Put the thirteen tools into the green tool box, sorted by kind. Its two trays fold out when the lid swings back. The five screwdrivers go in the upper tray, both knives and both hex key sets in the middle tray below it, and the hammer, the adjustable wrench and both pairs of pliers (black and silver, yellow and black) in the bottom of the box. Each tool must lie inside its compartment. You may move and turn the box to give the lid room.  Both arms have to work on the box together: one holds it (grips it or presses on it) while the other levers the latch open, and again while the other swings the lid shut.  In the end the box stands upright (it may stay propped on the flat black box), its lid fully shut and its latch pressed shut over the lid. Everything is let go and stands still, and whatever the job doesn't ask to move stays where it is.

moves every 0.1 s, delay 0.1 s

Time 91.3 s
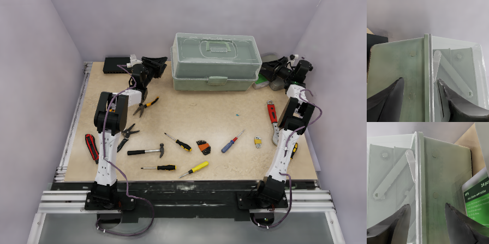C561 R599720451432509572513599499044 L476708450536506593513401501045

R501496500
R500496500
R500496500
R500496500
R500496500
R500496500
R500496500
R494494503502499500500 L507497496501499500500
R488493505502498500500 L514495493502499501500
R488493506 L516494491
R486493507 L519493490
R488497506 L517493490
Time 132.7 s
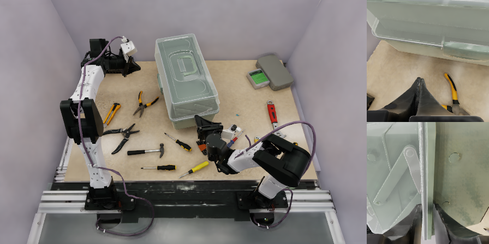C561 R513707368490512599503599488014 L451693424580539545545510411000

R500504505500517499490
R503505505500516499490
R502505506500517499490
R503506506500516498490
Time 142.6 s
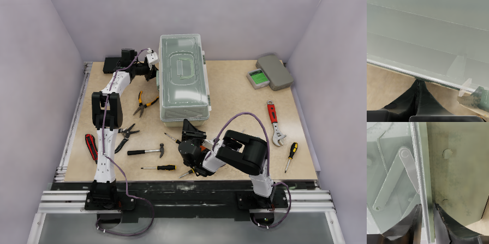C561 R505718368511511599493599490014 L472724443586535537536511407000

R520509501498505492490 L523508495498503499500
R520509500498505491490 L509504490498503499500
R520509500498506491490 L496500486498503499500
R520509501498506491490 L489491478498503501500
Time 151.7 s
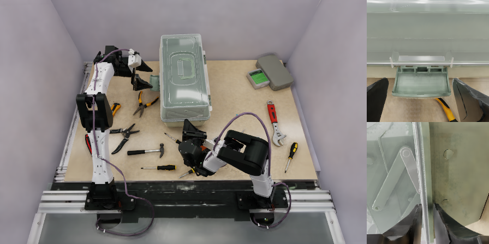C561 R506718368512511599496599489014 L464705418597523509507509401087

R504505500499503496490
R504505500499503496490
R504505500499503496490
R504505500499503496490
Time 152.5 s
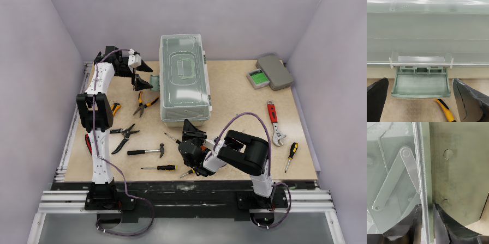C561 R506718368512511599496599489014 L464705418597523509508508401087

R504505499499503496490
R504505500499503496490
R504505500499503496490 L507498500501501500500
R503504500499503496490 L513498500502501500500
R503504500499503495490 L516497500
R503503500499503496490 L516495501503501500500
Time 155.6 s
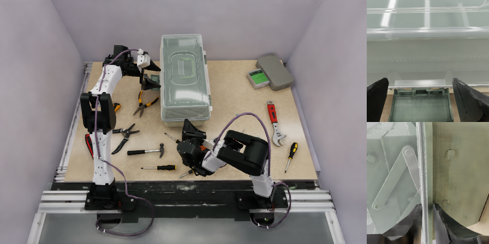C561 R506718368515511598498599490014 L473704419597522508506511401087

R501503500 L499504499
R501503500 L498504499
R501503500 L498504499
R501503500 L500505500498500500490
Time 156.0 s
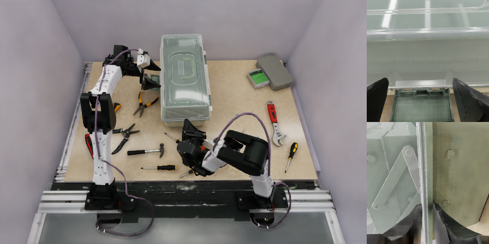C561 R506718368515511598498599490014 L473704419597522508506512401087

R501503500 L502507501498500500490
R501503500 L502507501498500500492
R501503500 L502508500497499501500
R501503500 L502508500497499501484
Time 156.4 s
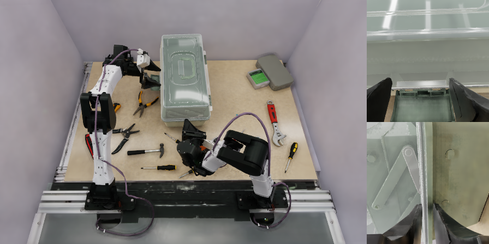C561 R506718368515511598498599490014 L473704419597521508505512401078

R501503500 L502508500497499501484
R501503500 L502508499497499501488
R500503500 L501508501
R500503499 L500508501
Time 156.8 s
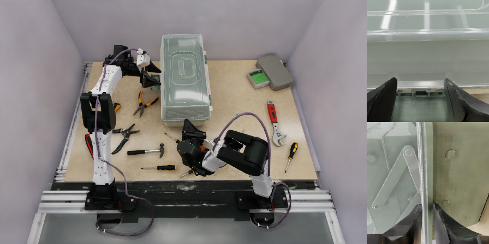C561 R506718368516510598498599490014 L474704419598520507505511401064

R500503499 L500508501
R500503499 L500508501499499503486
R500503500 L500508501499499503486
R500503499 L500507501499499503487
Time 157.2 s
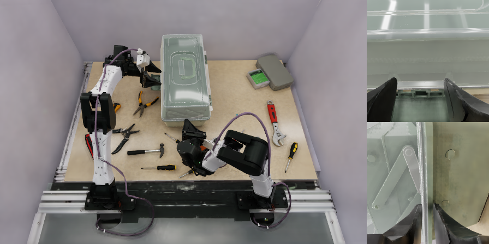C561 R506718368516510598498599490014 L474704419598519507505511401064

R500503499 L500507501499499503490
R500503499 L500507501499499503490
R500503500499499499540 L500507501499499503490
R500503500499499499540 L500507501499499503490
R500502500499499500536 L500507501
R496488501503499507500 L500506501
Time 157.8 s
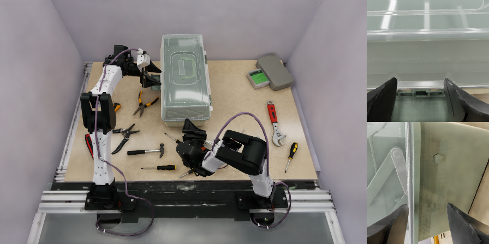C561 R507722368517513598507599486053 L474704419598521507505511401064

R496487501503499508500 L500506501
R496487501503499508500 L500505501
R496487501503499508500 L500506501
R496487501503500507500 L500505501
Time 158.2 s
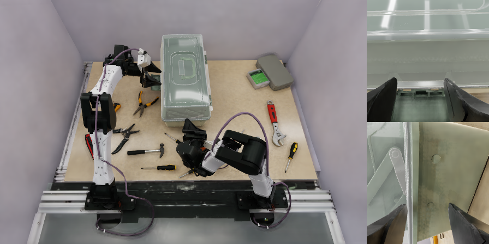C561 R508722368516513598507599486053 L474704419597522508505511401064

R496487501503500507500 L500505501
R493486495502496508500 L500505501
R491485490502493508500 L500505501
R490485486502490508500 L500505501
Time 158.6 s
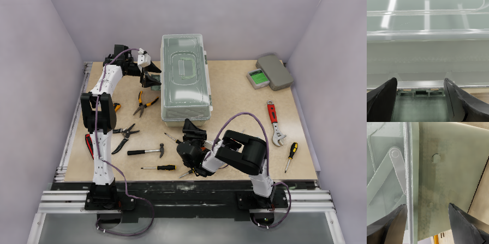C561 R508722367515513598506599486053 L474704419597522508505511401064

R489486488503492507500 L500505501
R488488489502492506500 L500505501
R486488489502492505500 L500505501
R487489488502492505500 L500505501
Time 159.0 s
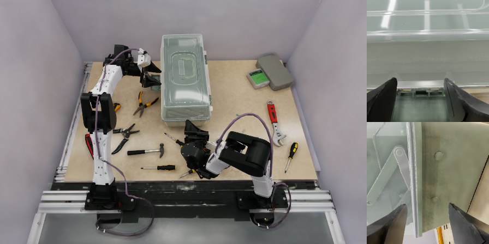C561 R507721365508513599503599486053 L474704419597522508505511401064

R487488488502492505500 L500505501
R487488488502492505500 L500505500
R488488489502493504500 L500505501
R490488492502494504500 L500505501
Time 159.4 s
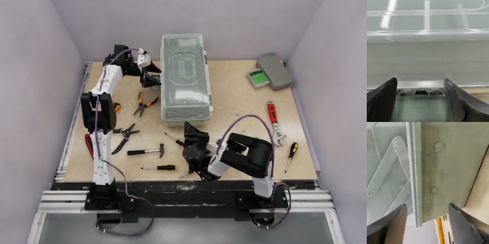C561 R506720362502514599503599486053 L474704419597522508505511401064

R491489494502496504500 L500505501
R492490496502497504500 L500505501
R492490497502498504500 L500505500
R492490497502498503500 L500505501
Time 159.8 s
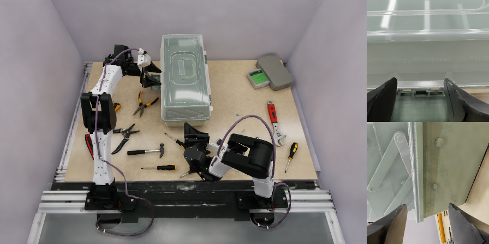C561 R506720362500514599502599486053 L474704419597522508505511401064

R493491497502498503500 L500505501
R493491497502498503500 L500505501
R495493498501499503500 L500505500
R497495499 L500505501
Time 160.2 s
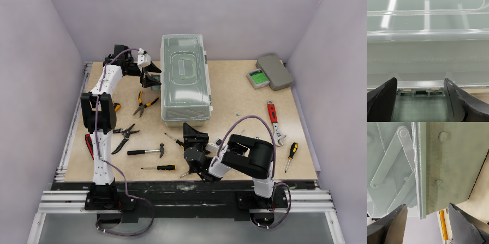C561 R504718361498512599501599488053 L474704419597522508505511401064

R499497500 L500505501
L500505501
L500505501
L500505501
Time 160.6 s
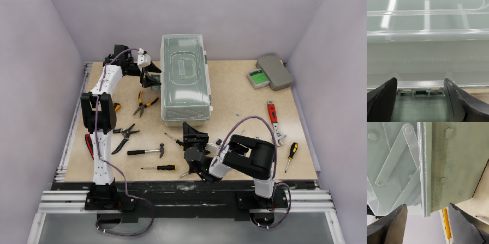C561 R504717360498512599500599488053 L474704419597522508505511401064

L500505500
L500505501
L500505501
L500505501
R500501501501497477500 L500505501
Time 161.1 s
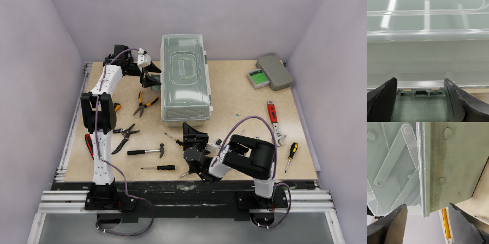C561 R504717361498512599500599488053 L474704419597522508505511401064

R500501501501495454500 L500505500
R500500500501492434500 L500505501
R499499500501491423500 L500505501
R501502500500490416500 L500505500
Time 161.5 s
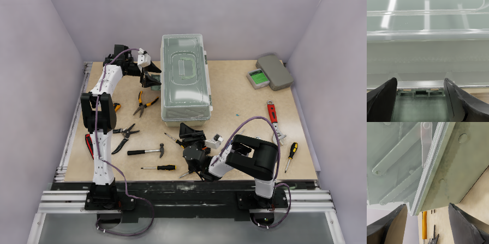C561 R503716361498511599541591491053 L474704419597522508505511401064

R504507499500490411500 L500505501
R506509498499490409500 L500505501
R508508498500490408500 L500505501
R509506499501491408500 L500505501
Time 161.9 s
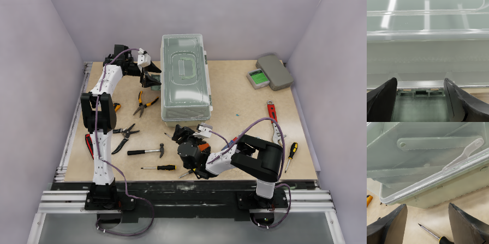C561 R501716361496512599593536500053 L474704419597522508505511401064

R509506499501491408500 L500505501
R510510499501492407500 L500498500
R510512499500492407500 L501491499
R510511499501492407500 L502484498
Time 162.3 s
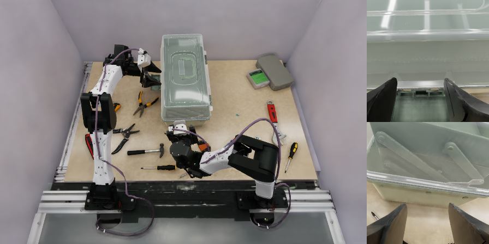C561 R501716361495512599591459510053 L474704419597522507505511401064

R509508500501492408500 L503478497
R497500500500494431495 L505472497499500501490
R486492500500497455495 L506466496
R476485500499500475490 L506461495
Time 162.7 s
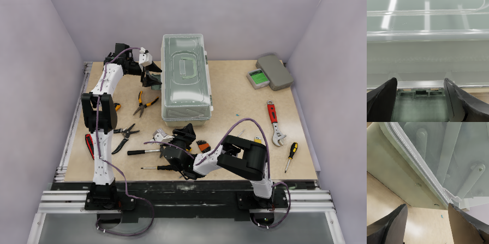C561 R501716361495514599542410515050 L475702419596526508505510401064

R473486499499501485493 L505457493500500497490
R484498498498502488495 L503459494500501495490
R488505497497502488493 L501461494501501494490
R491508497497503488494 L500462494501501494490
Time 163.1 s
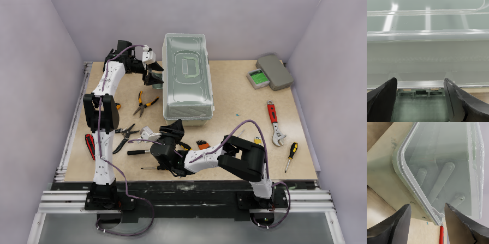C561 R492708361495514599535408515042 L477701419595529508505510401064

R487506498498503491495 L499463494501501493490
R491506498499503494500 L499463494501501493490
R494508498499502495494 L499463494501501493490
R496509499499503495494 L499463494501501493490
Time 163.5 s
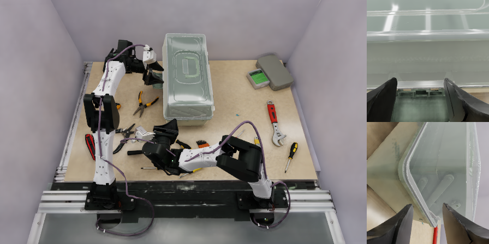C561 R488706360496516599531406516037 L477701419595529508506510401064

R494508499499503496495 L499464494501501493490
R492507499499503497500 L499465493501502493490
R493507498499502496500 L499467493502502494490
R494508498499502496500 L501471493503503494490
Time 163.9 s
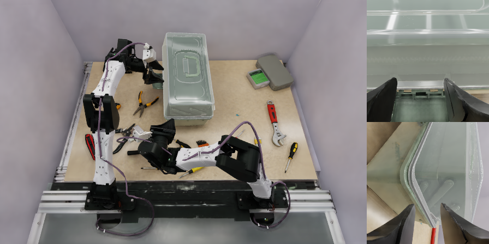C561 R485705360497517598530406517032 L477698419596528509507508401064

R495509499500502496500 L501478495503503495490
R497510499500503497500 L501486496503503495490
R499511499500503497500 L501492498502503496490
R501512499500503497500 L501498499502503497490
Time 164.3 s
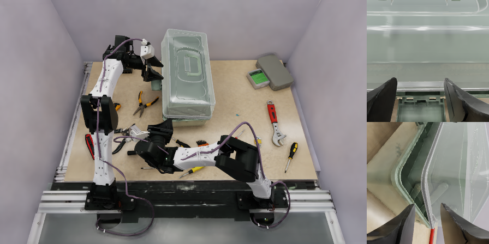C561 R483704360497518598528406518032 L477692418596525509507508401064

R501511499500503498500 L501500499502502498490
R502511499501502498500 L501501499502502499490
R501510499 L501502500
R501510499 L501503500
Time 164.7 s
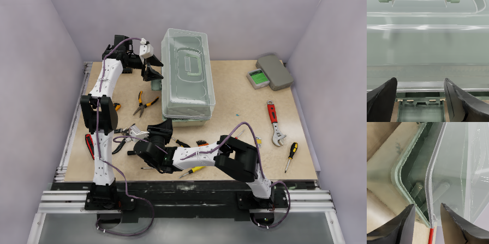C561 R484705360498518598527405518032 L477691418597524508506508401064

R501507500 L501504500
R501503500 L501504501
L501504501
L501504501
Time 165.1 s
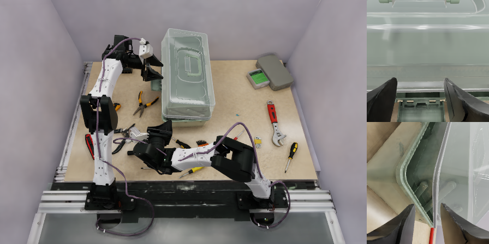C561 R483707360499517598527405517032 L477691417597523507505508400064

L500504502
R502501500 L500504503
R502501500 L500504503
L500504503
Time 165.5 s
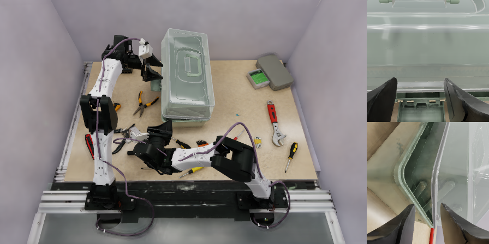C561 R484707360499517599526405517032 L477691417597523507505508400064

L500504503
L500504503
L500503503
R503498506499500499500 L500504503
R506498512499500498500 L500503503
R506498512 L500503503
R506497515499500498500 L500503503
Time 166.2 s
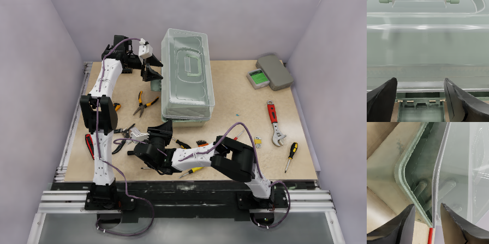C561 R484708360500517598524404517032 L477691417597523507505508400064

R505495516 L500503503
R503494515 L500503503
R501494512500499501500 L500503503
R500494512 L500503503
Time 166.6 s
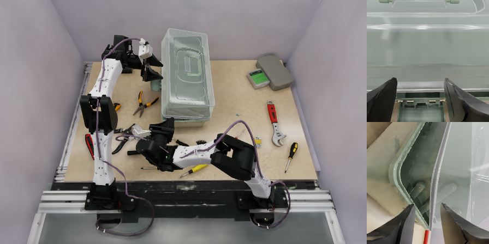C561 R486708364501518598522404517032 L477691417597523507505508400064

R500494513 L500503503
R500494514 L500503502
R500495512 L500503502
R499496509 L500503502
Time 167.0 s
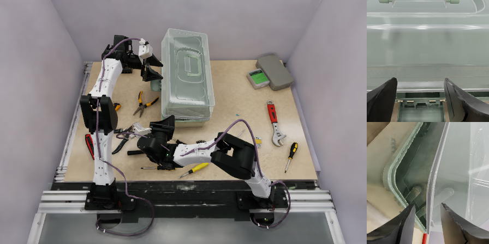C561 R487707366501517598521404517032 L477691417597523507505508400064

R498496506499498502500 L500503502
R497496505499498502500 L500503502
R498496505 L500503502
R498496505500499502467 L500503502
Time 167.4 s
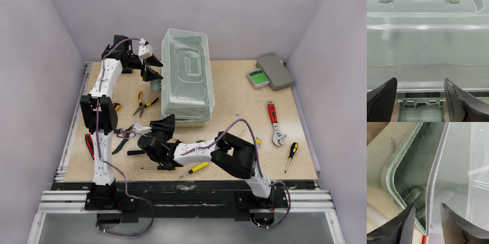C561 R486707366501518598521404517032 L477691417597523507505508400064

R499496505500499502467 L500503502
R499496504500500502479 L500503502
R499498502 L499502502
R499498502 L499502502
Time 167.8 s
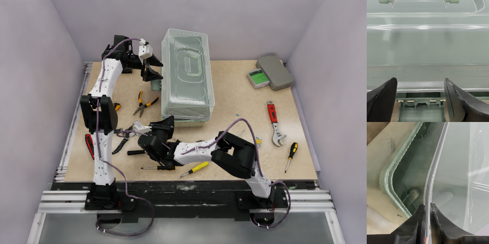C561 R487706367501518598521404517005 L477691417597523507505509401064

R499498502500500502495 L499502501
R499498502 L499502501
R499498502 L499502501
R499498502 L499502501
R499498502 L499502501
R499498502 L499502501
R499498501 L499502501
R499498501 L499502501
L499503500
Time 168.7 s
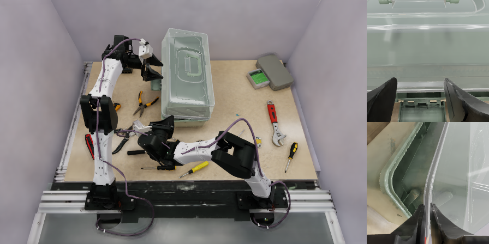C561 R487706367501518598521404517005 L477691418597523507505510401064

L499502500
L499502500
L499503500
L499502500
L499502500
L499502500
L499502500
L499502500499500500517
L499502500499500500517
L499502500498500500515
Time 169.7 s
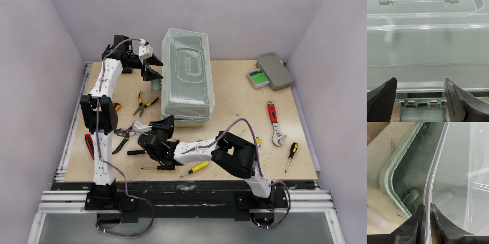C561 R486706368501518598522404517005 L477690419597523508504517402078

L499505494492499500500
L499505493490499500500
L499505493490499500500
L499505493491499500500
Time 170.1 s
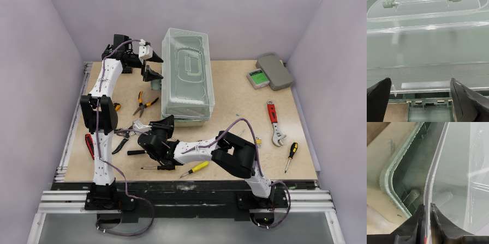C561 R486706368501518598522404517005 L477690419597523508504518402080

L486504494491493503500
L473503495492487507500
R502492499500500505495 L472511498493481510470
R505484498500500509495 L475508502498478513470
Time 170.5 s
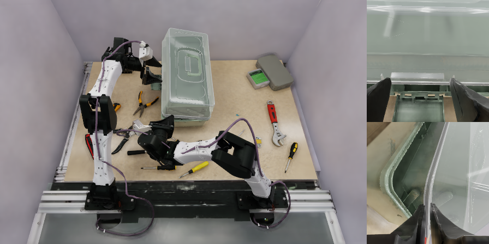C561 R486706368501518598522404517005 L473698417595529512511503401073

R508477498500500514495 L482505508504477513460
R510471497500500517495 L486506513506476514470
R512469495500500518495 L489512515506477513460
R513472492499499516495 L493516516506479512469
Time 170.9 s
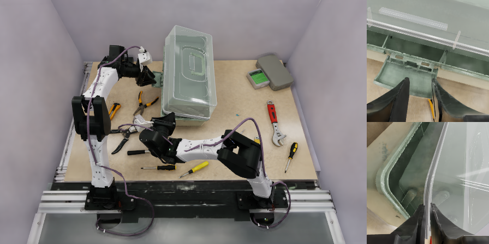C561 R488699369499518598538409517005 L467706416585543530532502405017

R515477490498499513495 L499515515506485508483
R517480490498499512495 L502514514507490505500
R520483491498499511495 L501509512507494503500
R522486492498500510495 L501507510507497502500
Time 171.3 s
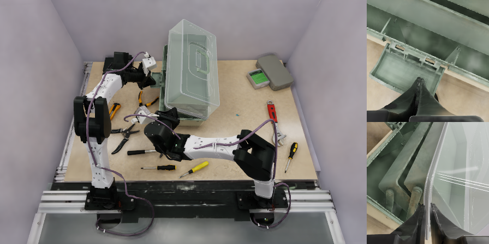C561 R490690368493517598555418518005 L466713419578549539542505409000

R525486492497501511495 L501509508505498501500
R526486493497501511495 L502512506504499501500
R532484492496501515495 L502512504503499501500
R537482492496501518495 L503512502
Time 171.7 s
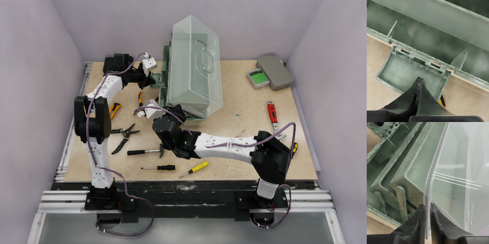C561 R495683368489517598568430520005 L466713421577547542543509410000

R542482492496502520495 L503511501
R544483493496502521495 L503511501
R546488493495503521495 L503510500
R545491493495502520495 L503511500
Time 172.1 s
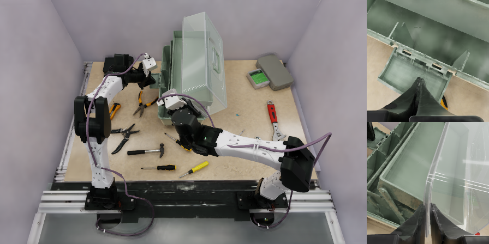C561 R507674368485516597586453521005 L466713421577547543543511411000

R546495493495502520495 L503511499
R546498493495502520495 L502511497
R546501493494502520495 L502511496497500501500
R545502494494502520495 L501511496496500501500
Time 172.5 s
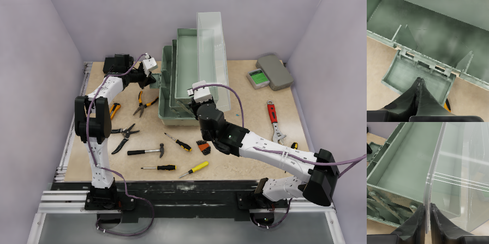C561 R520669368483516597596479520005 L467713422577545544543513411000

R545504495494501521496 L500511495496500501500
R544506495494501521496 L499511496496500501500
R540509496495500520496 L498511496496500501500
R533509496495499518496 L497511496496499501500
